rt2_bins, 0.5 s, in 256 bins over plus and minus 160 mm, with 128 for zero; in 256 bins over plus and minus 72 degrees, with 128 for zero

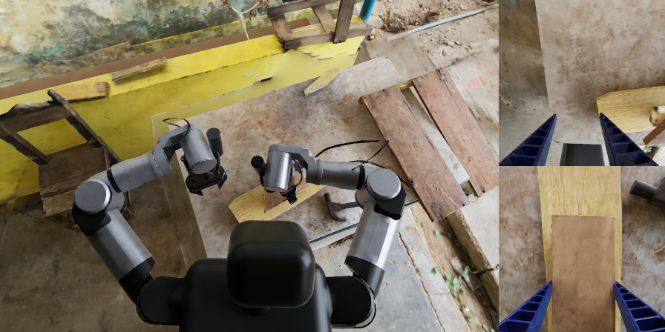R 365 -105 80, 16 -20 -97, -85 -52 -3, 78. L 339 149 140, -4 1 -100, 40 -91 -2, 59. Camera 20 1 1140, 37 2 -93, 1 -100 -1

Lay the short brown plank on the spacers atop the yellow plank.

0 127 129 123 128 128 128 164 128 128 128 128 128 128 109
